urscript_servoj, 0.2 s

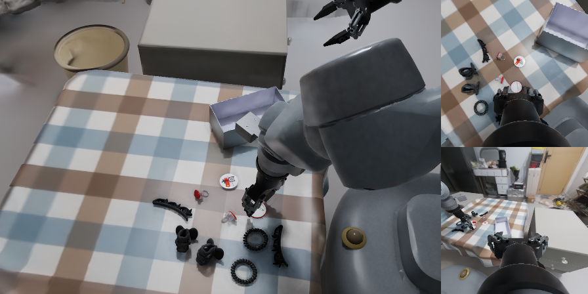R joints -114 61 47 114 25 -7 -15, 297 -331 205, 79 19 -58, 24 -97 0, 101. L joints -10 -74 102 -77 -118 22 -29, 396 56 14, 11 -7 -99, -59 -81 -1, 55. Camera 404 569 851, 9 -62 -78, -99 -14 0
servoj([-1.9903, 1.0588, 0.8274, 1.9933, 0.4421, -0.1262, -0.2694]) # right
rq_move(0) # right
servoj([-0.1820, -1.2892, 1.7775, -1.3476, -2.0573, 0.3850, -0.5073]) # left
rq_move(116) # left

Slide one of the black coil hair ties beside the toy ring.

servoj([-0.1930, -1.2816, 1.7759, -1.3712, -2.0603, 0.3850, -0.5166]) # left
rq_move(114) # left
